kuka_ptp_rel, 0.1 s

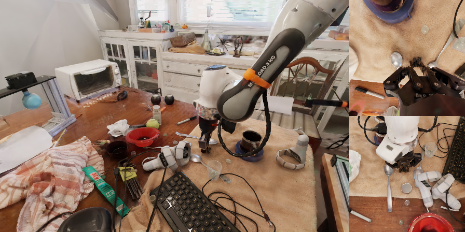R joints -7 28 6 -126 -8 154 0, 558 6 21, 1 0 -100, -11 99 0, 26. Camera 381 537 512, 45 -73 -52, -85 -52 -1

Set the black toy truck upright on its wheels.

PTP_REL {A1 0.00, A2 -0.03, A3 -0.01, A4 0.02, A5 0.02, A6 -0.12, A7 -0.08}
GRIP(0.3)
